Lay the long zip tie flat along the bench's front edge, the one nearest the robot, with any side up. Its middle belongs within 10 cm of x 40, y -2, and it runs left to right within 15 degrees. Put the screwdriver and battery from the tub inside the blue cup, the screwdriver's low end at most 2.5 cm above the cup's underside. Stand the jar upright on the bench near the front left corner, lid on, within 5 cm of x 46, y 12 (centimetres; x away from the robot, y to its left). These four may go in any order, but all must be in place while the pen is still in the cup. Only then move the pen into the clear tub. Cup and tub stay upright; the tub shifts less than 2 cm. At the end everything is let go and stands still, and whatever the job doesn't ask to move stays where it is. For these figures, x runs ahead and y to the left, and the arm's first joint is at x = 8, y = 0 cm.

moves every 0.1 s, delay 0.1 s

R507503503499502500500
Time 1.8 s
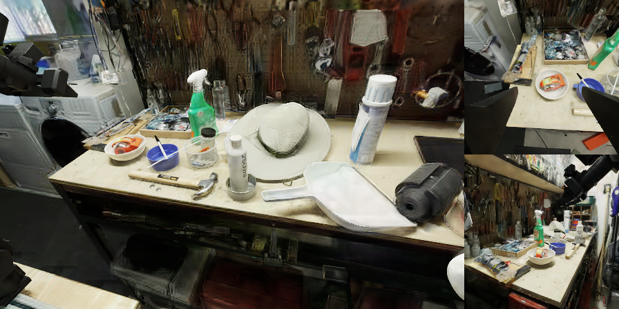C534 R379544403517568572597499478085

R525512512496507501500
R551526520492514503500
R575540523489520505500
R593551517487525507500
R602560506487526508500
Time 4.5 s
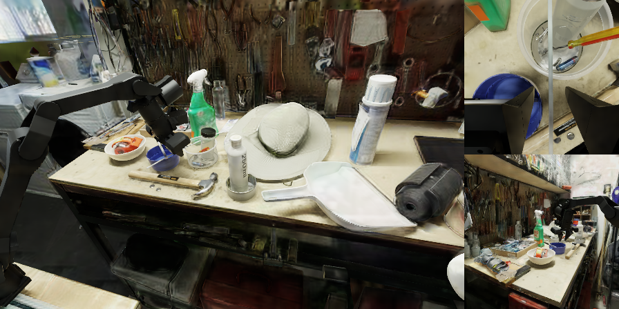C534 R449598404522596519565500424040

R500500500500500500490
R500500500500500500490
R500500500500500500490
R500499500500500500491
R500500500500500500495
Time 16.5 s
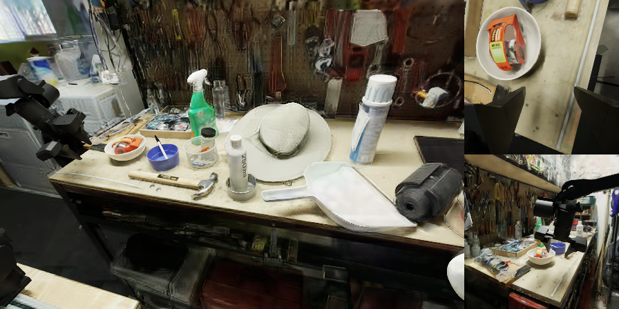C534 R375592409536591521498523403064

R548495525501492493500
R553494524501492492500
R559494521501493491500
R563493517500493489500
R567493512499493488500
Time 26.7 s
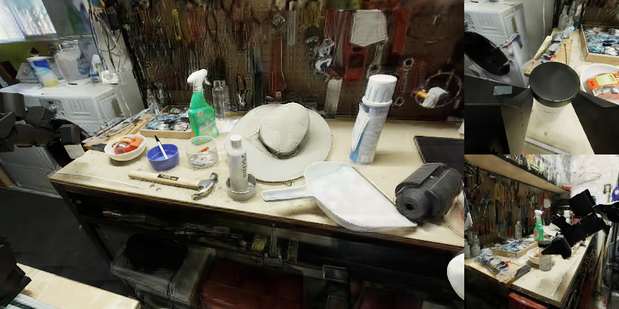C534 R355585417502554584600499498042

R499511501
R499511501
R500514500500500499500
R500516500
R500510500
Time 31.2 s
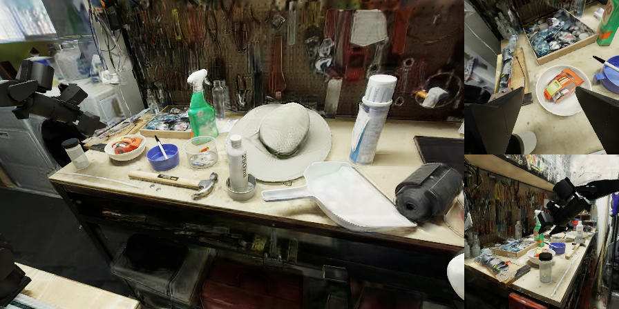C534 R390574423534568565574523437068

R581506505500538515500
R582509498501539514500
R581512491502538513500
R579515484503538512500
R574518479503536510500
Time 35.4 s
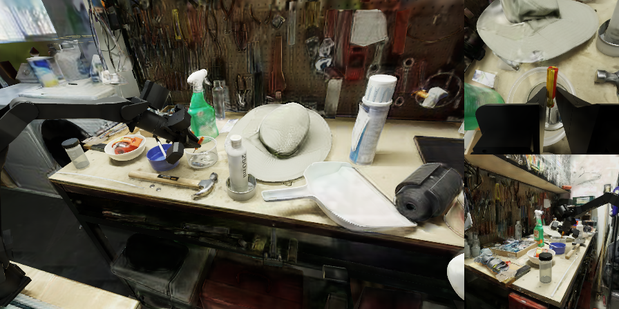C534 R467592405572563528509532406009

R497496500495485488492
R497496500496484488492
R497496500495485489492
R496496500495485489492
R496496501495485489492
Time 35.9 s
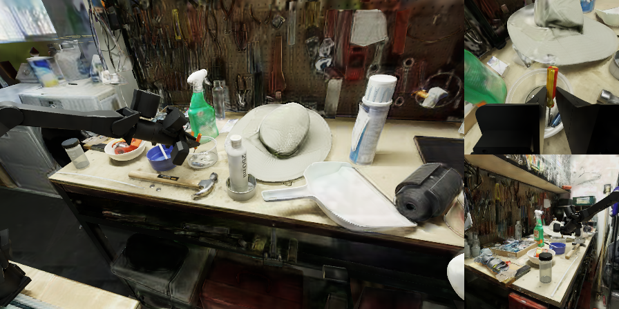C534 R465590405573552544539520410009

R496498500495485489492
R497497500495485488492
R496498501495484488492
R496497501495484488492
R497497500496487491492
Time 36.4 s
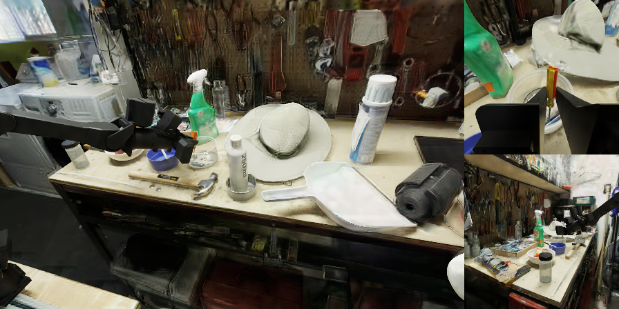C534 R464589406567543560565504424009

R497497501497490493492
R499499500498495496492
hold
hold
hold
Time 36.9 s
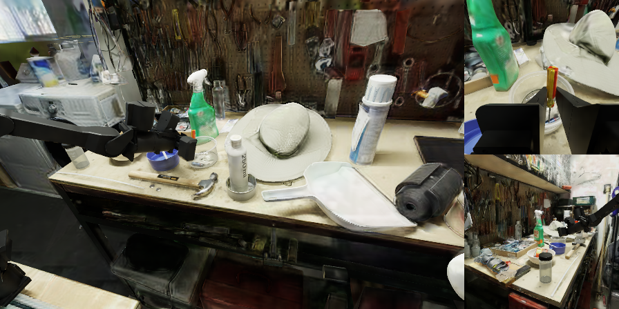C534 R463588406564540566572498431009

R500505498
R502510496501501500492
R502514496
R503510500
R502507505
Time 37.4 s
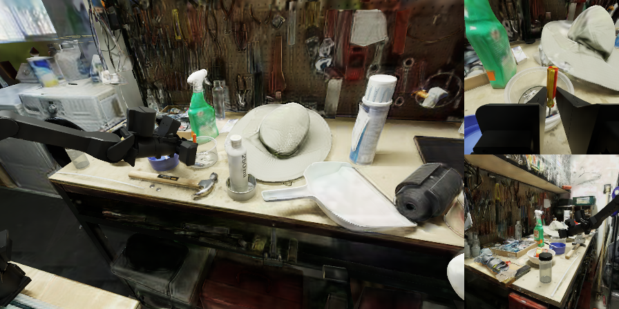C534 R464592404565540565571498430009

R503503509
R504501511
R506499510
R507499509
R509500508
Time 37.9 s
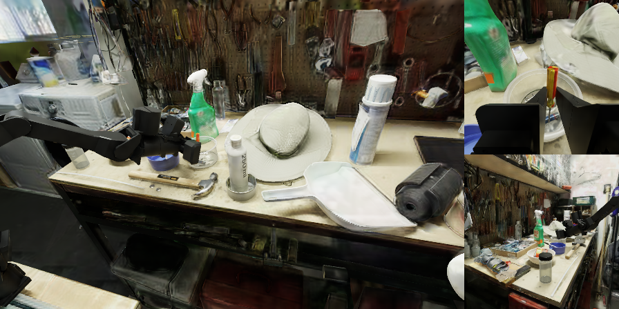C534 R466593409564540565572498431009

R510500507
R510500507
R509499507
R509500508
R509500508
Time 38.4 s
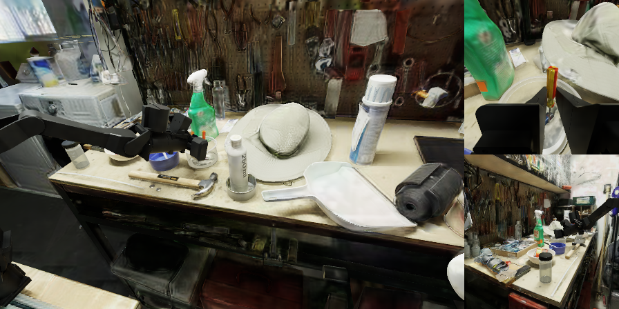C534 R471593413564540565572498430009

R508500508
R508500509
R505494506
R502488503
R501485501
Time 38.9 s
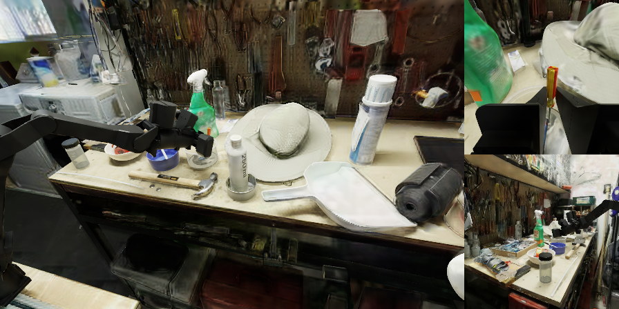C534 R474591416564540565572498430009

R501487501
R499489499
R496487499
R496485499
R495485500
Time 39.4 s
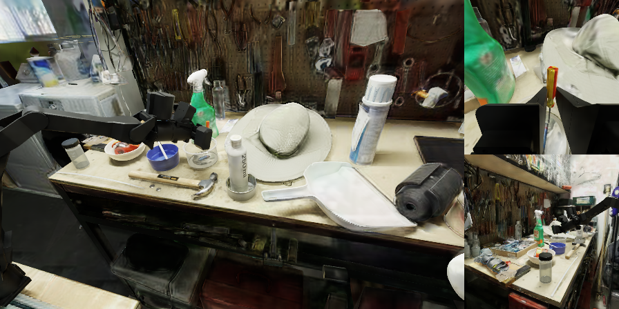C534 R473585416564540565572498430008

R495485500
R495485499
R495485499
R496488499
R497489499
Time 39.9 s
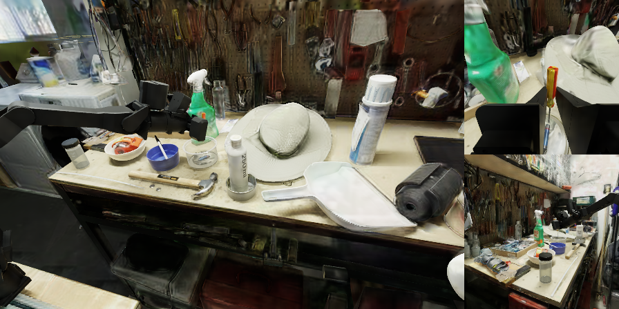C534 R471578416564540565572498430008

R496487499
R495485499
R495486499501500500492
R495486499
R495486499
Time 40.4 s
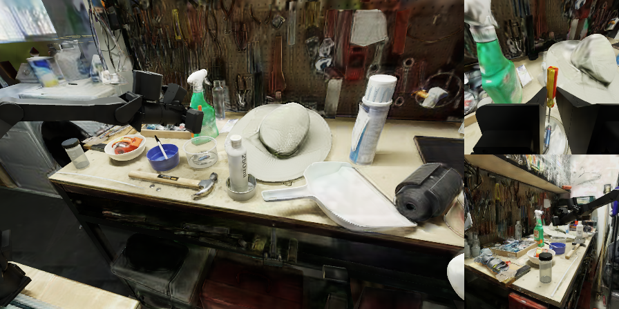C534 R469572416564540566572499430008

R494485499
R496488499
R496489499
R495487499
R494485499
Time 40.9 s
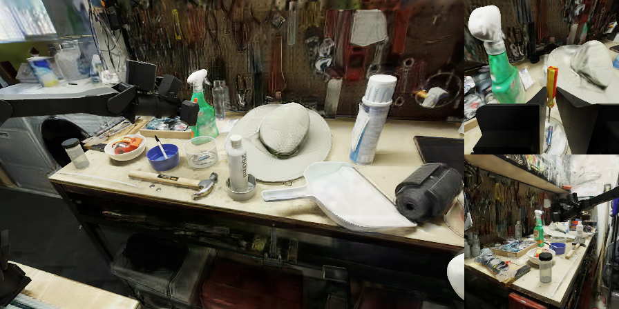C534 R467565416564540565572499430008

R495486499
R497492499
R499497499
hold
hold
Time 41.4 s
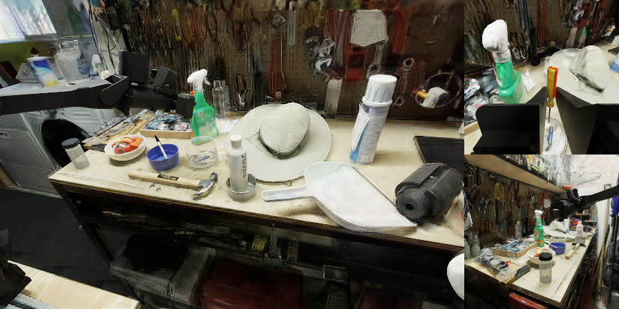C534 R465561415564540566572499431008

hold
R499502501498499500492
R495507504494496499492
R489516508488492498492
R482523511482487498492
R476528512478482498492
R472529512476479497492
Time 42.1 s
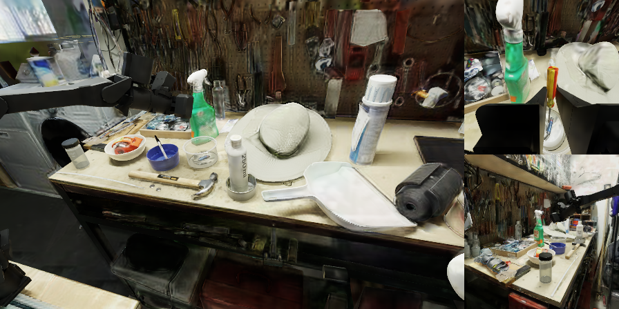C534 R459569419554553566582483446008

R468531511476476496492
R466529509477475497492
R466527505479475498492
R468522503482476498492
R472518501486479498492
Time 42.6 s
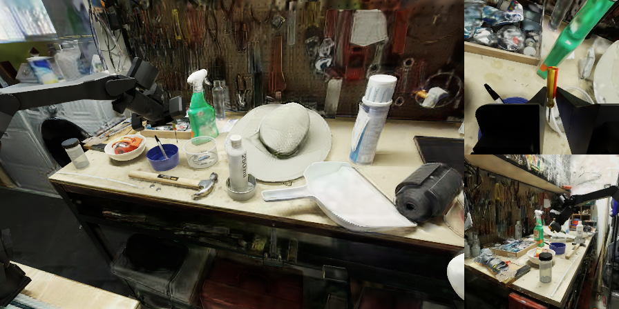C534 R442582423528575560595469495008

R478513501490483499492
R487508500494490500492
R495504500497496500492
hold
hold
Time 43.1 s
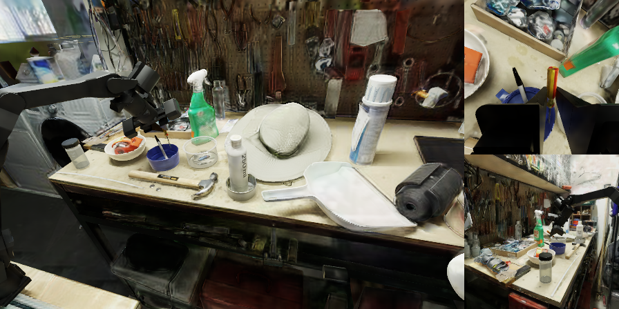C534 R436585423519580556594469513008

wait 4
R500505500
R499512501
R500516500
R501513499
R500511500501499500492
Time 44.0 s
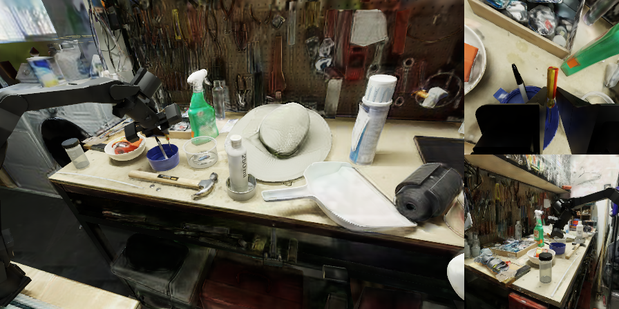C534 R436591423519581556594469513008

R500513500
R500516500
R501515500
R501514497
R502513495
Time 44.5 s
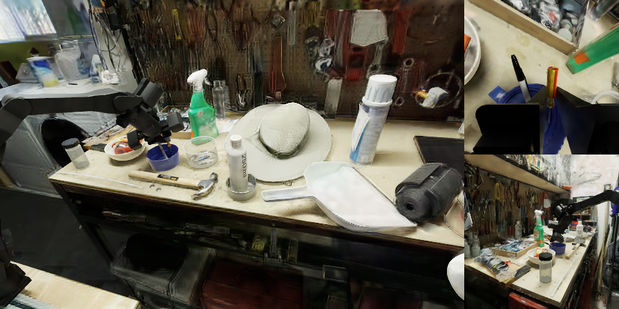C534 R436598422518580557594469513008

R502510495
R501504498500500501514
R500500499500500500512
R500499500500500500511
hold
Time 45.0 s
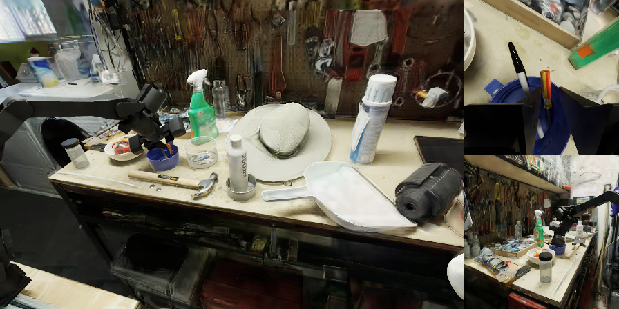C534 R436600421518580557594469513019

hold
hold
hold
hold
R499494498
